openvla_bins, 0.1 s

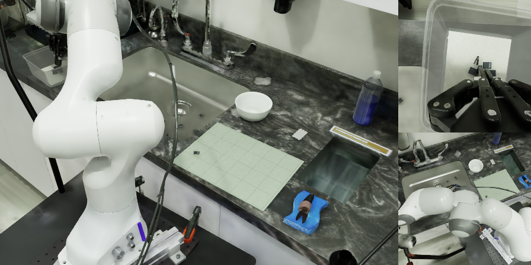R -512 -258 1552, -26 83 50, -76 -49 42, 5. Camera 830, 1 -78 -63

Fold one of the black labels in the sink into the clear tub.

128 128 128 128 128 128 1
